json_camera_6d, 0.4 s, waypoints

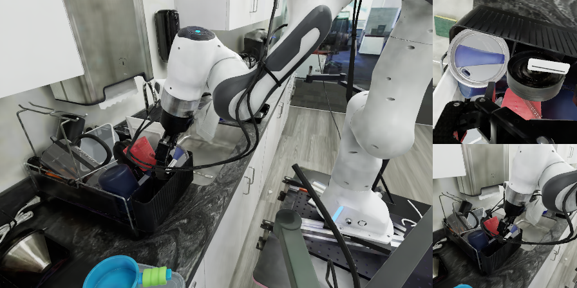R -141 30 660, -31 70 64, -20 62 -76, 88. Camera 741, 0 -85 -53
{"arm": {"position": [-0.141, 0.030, 0.660], "rotation": [0.932, 0.360, 0.051, -0.196, 0.616, -0.763], "gripper": 0.088}}

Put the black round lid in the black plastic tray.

{"arm": {"position": [-0.150, 0.066, 0.681], "rotation": [0.928, 0.369, 0.050, -0.202, 0.612, -0.764], "gripper": 0.088}}
